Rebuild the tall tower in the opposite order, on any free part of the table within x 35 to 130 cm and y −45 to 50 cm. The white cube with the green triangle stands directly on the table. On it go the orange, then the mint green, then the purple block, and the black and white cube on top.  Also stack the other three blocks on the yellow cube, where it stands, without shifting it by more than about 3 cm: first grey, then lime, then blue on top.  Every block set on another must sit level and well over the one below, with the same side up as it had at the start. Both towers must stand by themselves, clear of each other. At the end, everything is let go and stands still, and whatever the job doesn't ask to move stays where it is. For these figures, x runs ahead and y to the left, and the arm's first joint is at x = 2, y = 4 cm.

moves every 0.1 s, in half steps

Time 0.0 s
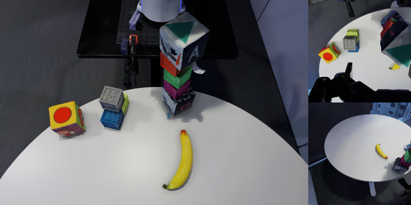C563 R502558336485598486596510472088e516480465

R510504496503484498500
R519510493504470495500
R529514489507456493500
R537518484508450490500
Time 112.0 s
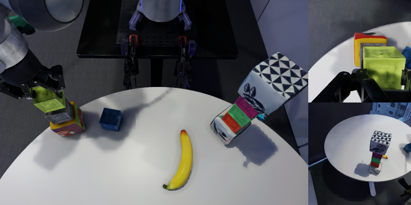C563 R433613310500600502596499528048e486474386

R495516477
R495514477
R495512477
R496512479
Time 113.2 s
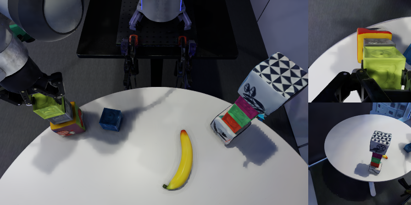C563 R432615307500600500596500529048e485476383

R502496503
R502496503
R502496503
R502496503
R502496503
R502496503
R502496503
R502496503
R502496503
R502498503
R503498505
R503500505
R503500505
R502500503
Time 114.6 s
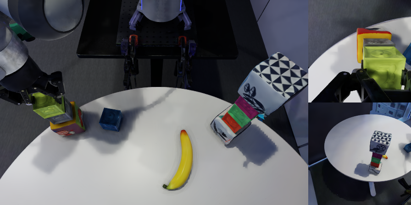C563 R433615307500600500596500529048e485476383

hold
hold
hold
hold
R500500500500500500540
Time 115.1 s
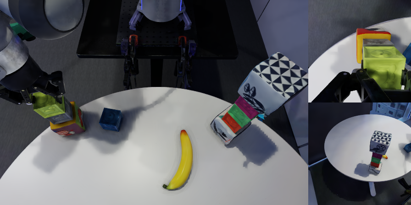C563 R433615307500600500596500529048e485476383

R500500500500500500540
R500500500500500500540
R500500500500500500531
R500500500500500500517
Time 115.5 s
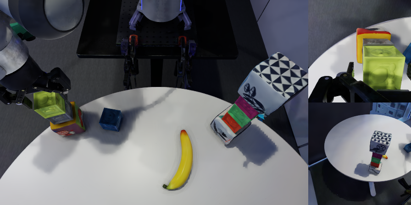C563 R433615307500600500596500529086e485476383

hold
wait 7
R500468500
R500436500
R506394501500502500500
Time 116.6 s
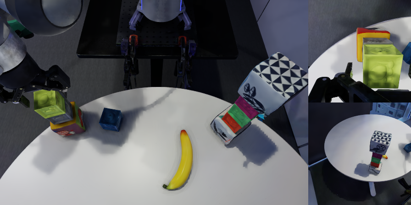C563 R433612307500600499596500529088e486474386

R513362501502506499500
R536352501501512502500
R557354500501520502500
R579390498501522502500
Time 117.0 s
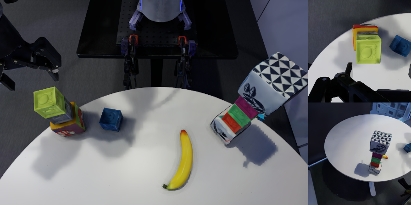C563 R437591307501600499597499524088e494469396

R591424502502522503500
R590454505504522502500
R585498508504522502500
R578528508504522502500
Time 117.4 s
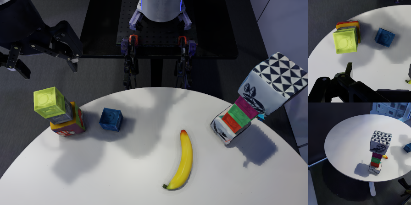C563 R452583308502600499599498515088e500466404

R573548506502520503500
R557568500500520504500
R545580496499520506500
R533588493499520506500
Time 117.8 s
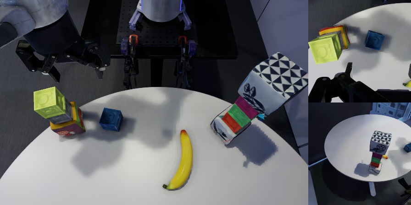C563 R461592310502600500600498507088e502466404

R523598488500520504500
R515608483499520503500
R513612480499520503500
R510616478499520503500
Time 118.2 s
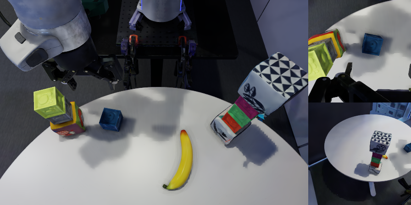C563 R465605311502600500600498499088e499467398

R508616479500520504500
R508614479500520504500
R505610478500518504500
R502600480500516504500
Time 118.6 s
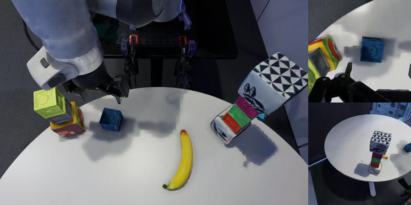C563 R467620310502600500599498489088e495471388

R497588480500514504500
R496574482500512504500
R492558479500508504500
R491548478500506504500
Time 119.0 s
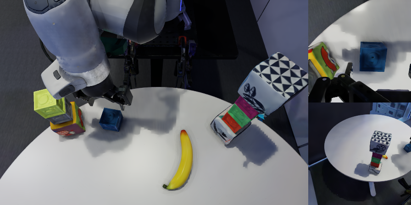C563 R468629311502600500599498484088e492475381

R490542476500504504500
R490538476500504504500
R490538476500504504500
R491538478499504506500
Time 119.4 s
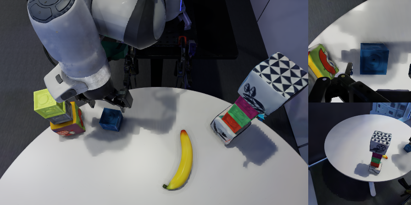C563 R468632311503600500599498483088e491477378

R491540478499504506500
R491540478500504504500
R492534479
R492526476
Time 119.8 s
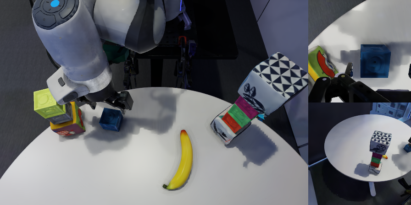C563 R468635311503600500598498482088e490478376

R492522476
R491518478
R492518479
R492518479
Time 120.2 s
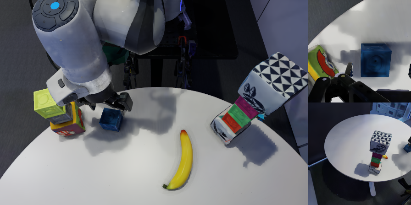C563 R467635310502600500598498482088e490479375

R493518481
R496516486
R497510492
R499504498
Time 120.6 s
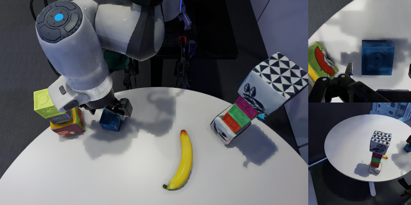C563 R467638308501600500598499481088e489481373

hold
R499494503
R499492503
R500492504
R500492504
R500492504
R500492504
R500492504
R500492504
R500494504
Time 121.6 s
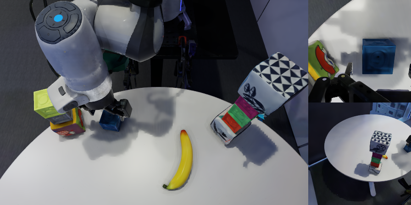C563 R466638307500600500598500481088e489481372

R501496506
R503498508
R503500508
R501500506
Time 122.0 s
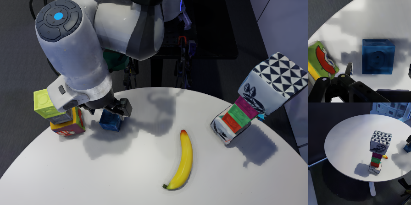C563 R466637308500600500598500481088e490481373

hold
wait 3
R500518500
R498534501
R498544501
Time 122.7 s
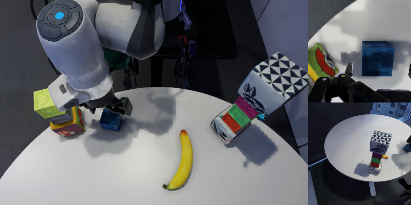C563 R467638309501600500598500481088e490481373

R498552497
R496556493
R495554492
R494550487
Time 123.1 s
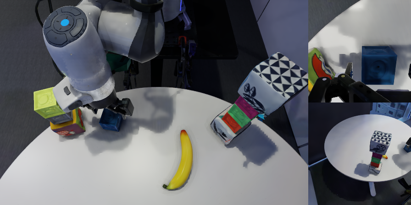C563 R467642310501600501598499481088e489483371

R493546485
R492544484
R493544481
R492540479
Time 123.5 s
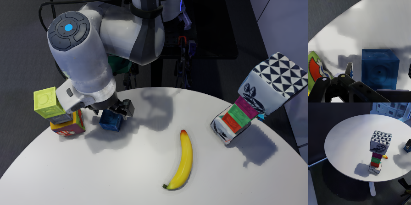C563 R467645311501600501598499481088e488484369

R492536479
R492530479
R493528481
R493526481
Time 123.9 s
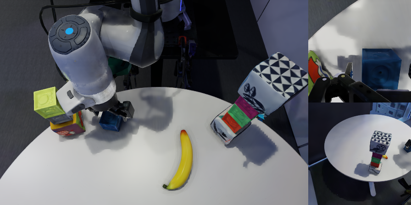C563 R467646310501600501598499481088e487486367

R493524485
R495520489
R497512495
hold
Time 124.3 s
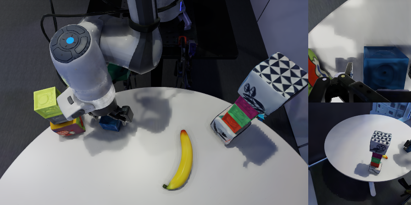C563 R466649308501600500598499481088e486488365

R500496500
R501492502
R502490503
R502492503
R502492503
R502492503
R502492503
R502492503
R502492503
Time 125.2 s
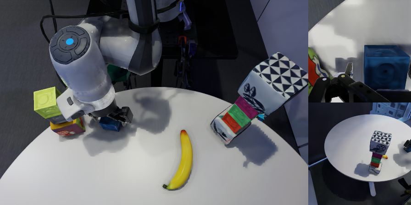C563 R466649308501600500598499481088e486489364

R503494505
R504496507
R504498507
R504498507
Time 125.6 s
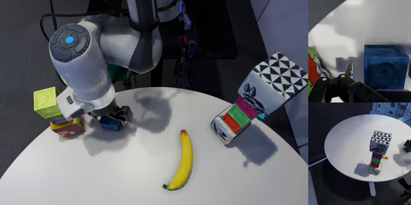C563 R466649308500600500598500481088e486488365

R502500503
hold
hold
hold
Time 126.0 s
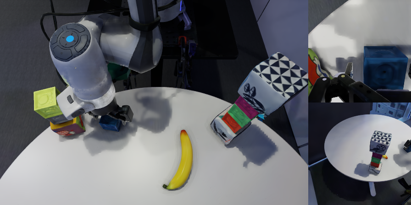C563 R466649308500600500598499481088e486488365

R502500499500500500460
R502500499500500500460
R500500500500500500460
R500500500500500500460
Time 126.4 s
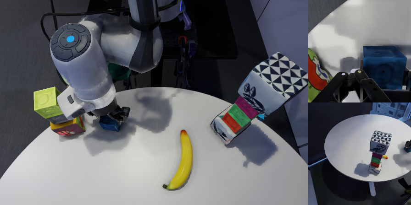C563 R466649308500600500598500481050e486488365

R500500500500500500460
R500502500500500500460
R500502500500500500460
R500502500500500500460
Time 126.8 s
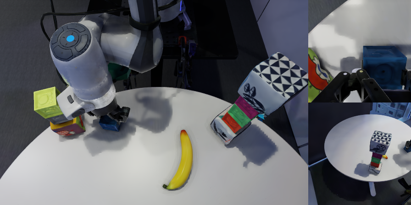C563 R466648308500600500598500481048e487487366

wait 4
R500464500
R500428500
R496380500500490500490
R495340503500480500490
R490318506500470500490
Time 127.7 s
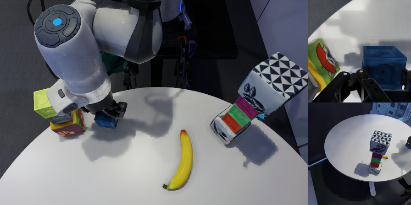C563 R465635307500600501599500485048e490480374

R485312510497466499490
R471318514497464499490
R461328513497464499490
R439346508499464498490
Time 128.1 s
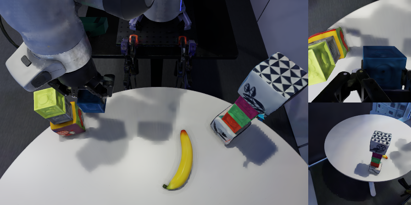C563 R461609308499600501600501501048e496470392

R423358501498464497490
R409396491498466497490
R402430486497470495490
R401460482499474494490
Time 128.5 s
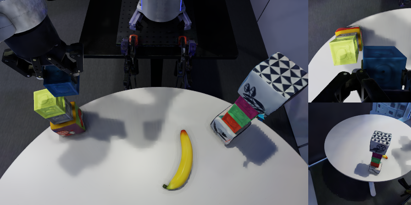C563 R448592310497600501599502516048e498467401

R425480481499480494490
R430506475499482494490
R437526471499482494490
R439536470499482494490
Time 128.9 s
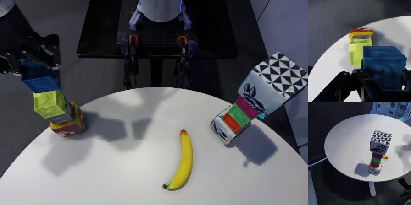C563 R439591311497600501597502523048e496467400

R445536468499484494490
R457538468497488495490
R468538468495492496490
R477538467495494496490
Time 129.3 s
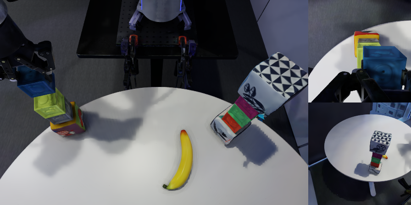C563 R435595311498600503596501526048e493469396

R481534469495494496490
R482530471493496497490
R482528471493496497490
R482528471493496497490
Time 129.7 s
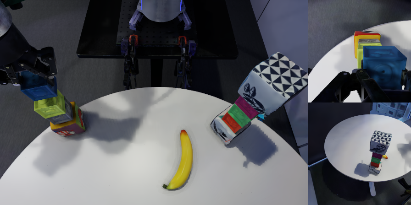C563 R434598310499600503596501527048e491470394

R483526473493496497490
R483526473493496497490
R484522475493496497490
R484518475493496497490
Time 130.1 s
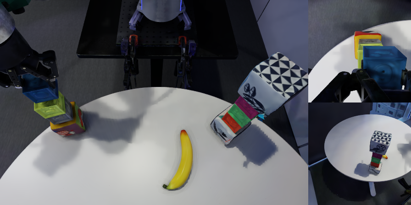C563 R434600310499600503596501527048e491470392

R485514476493496497490
R485512476493496497490
R485510476493496497490
R488510477495496496490
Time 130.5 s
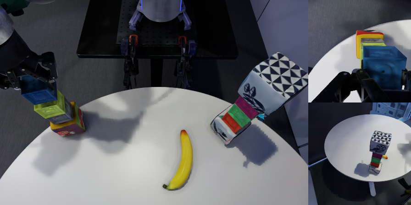C563 R433601309498600502596501528048e490471392

R493508481497498495490
R498506485
R502502492
R505498497
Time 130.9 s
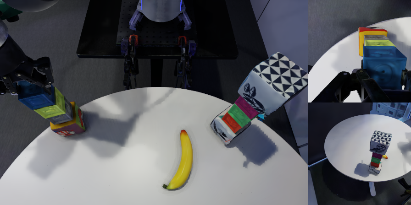C563 R432602307500600500596500528048e488472389

R507496500
R507494503
R505494504
R503494505
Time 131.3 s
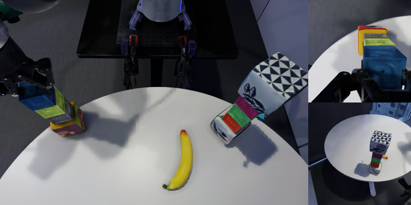C563 R432602306500600500596500528048e488472389

R501494506
R501494506
R503494505
R503494505
R505494504
R503496505
R503496505
R503498505
R503500505
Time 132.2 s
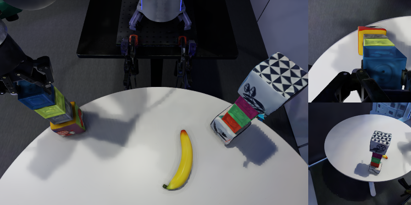C563 R432602307500600500596500528048e488472390

R502502503
R502502503
R502502503
hold
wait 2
